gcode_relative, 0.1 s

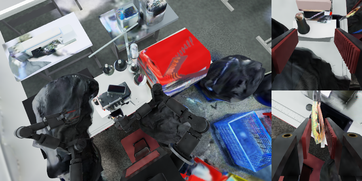R 379 52 154, 39 21 -90, 49 -87 0, 20. L 555 286 357, 3 -65 -76, -100 -5 0, 56. Camera 231 -78 1467, 21 -13 -97, -51 -86 0

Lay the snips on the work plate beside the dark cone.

T1 G91 G1 X10.3 Y8.8 Z-2.4 A0.4 B-0.4 C-1.8 S14.3
T2 G91 G1 X0.0 Y0.0 Z0.0 A0.0 B0.0 C0.0 S56.8
